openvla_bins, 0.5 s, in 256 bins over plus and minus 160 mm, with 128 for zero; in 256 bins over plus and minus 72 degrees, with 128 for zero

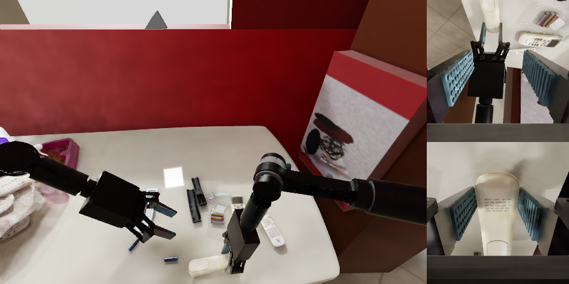R 44 366 630, -19 78 60, 17 63 -76, 43. L -111 211 525, 72 53 45, -11 -56 82, 54. Base. Camera 730, 0 -77 -64

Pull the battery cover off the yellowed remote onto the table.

128 141 138 128 129 127 0 165 205 169 126 87 174 110 128 128 128
